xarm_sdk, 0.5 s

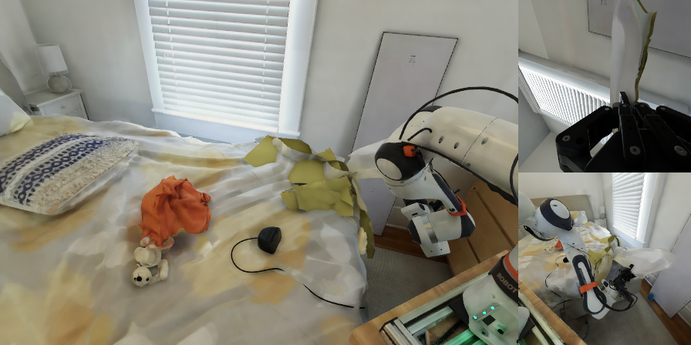R 535 -284 116, 87 -27 41, 33 -30 -89, 6. Camera -68 646 712, 75 -35 -56, -40 -91 4
arm.set_servo_cartesian([534.6, -284.3, 116.3, -65.1, -9.9, -111.6])
arm.set_gripper_position(55)

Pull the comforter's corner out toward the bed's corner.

arm.set_servo_cartesian([536.1, -276.6, 96.4, -61.9, -14.6, -111.3])
arm.set_gripper_position(0)
